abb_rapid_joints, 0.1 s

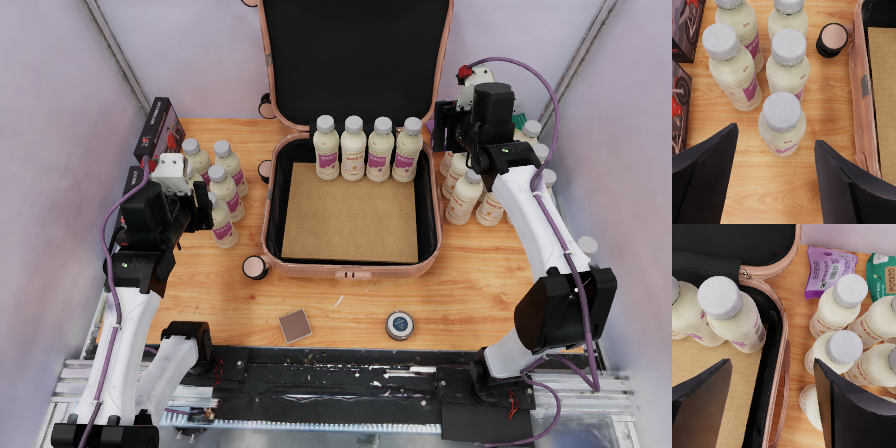R joints 13 90 87 -24 0 0, 459 -194 294, 87 22 -45, 24 -97 0, 59. L joints 3 38 44 -28 0 1, 264 322 247, 92 5 -39, 5 -100 -1, 57. Camera -189 -25 961, 51 6 -86, 10 -100 -2
T_ROB_R: MoveAbsJ [13.2,89.8,87.1,-23.6,-0.3,-0.4], vmax, fine, tool0;
T_ROB_R: g_MoveTo 58.8;
T_ROB_L: MoveAbsJ [3.0,38.1,44.2,-28.3,-0.2,0.7], vmax, fine, tool0;
T_ROB_L: g_MoveTo 56.6;

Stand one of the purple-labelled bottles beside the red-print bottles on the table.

T_ROB_R: MoveAbsJ [18.0,101.1,100.2,-27.6,-0.3,-0.6], vmax, fine, tool0;
T_ROB_R: g_MoveTo 58.5;
T_ROB_L: g_MoveTo 56.5;
